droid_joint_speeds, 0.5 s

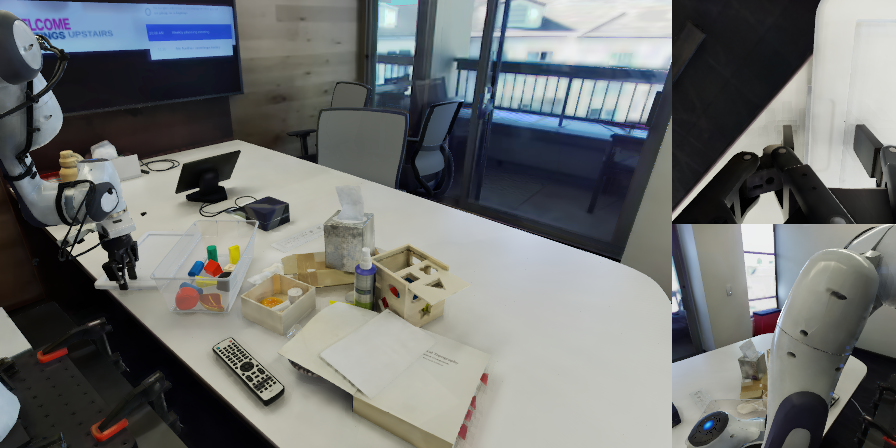R joints 55 59 -6 -101 10 159 92, 407 455 21, 0 -1 -100, 79 62 -1, 49. Camera 41 -599 649, 69 58 -43, 64 -77 -1

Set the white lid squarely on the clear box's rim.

[0.02, 0.00, -0.02, 0.00, -0.01, 0.00, 0.01, 0.90]
